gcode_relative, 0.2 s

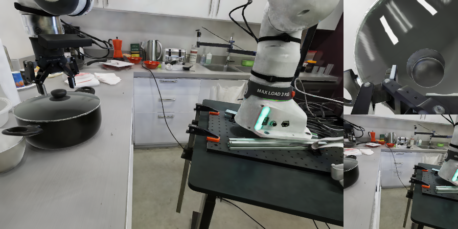R 637 135 153, -3 0 -100, 23 97 -1, 88. Camera 175 568 359, 18 -88 -44, -97 -23 7

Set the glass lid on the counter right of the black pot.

G91 G1 X-0.2 Y-0.1 Z-0.7 A0.2 B0.0 C-0.3 S88.0
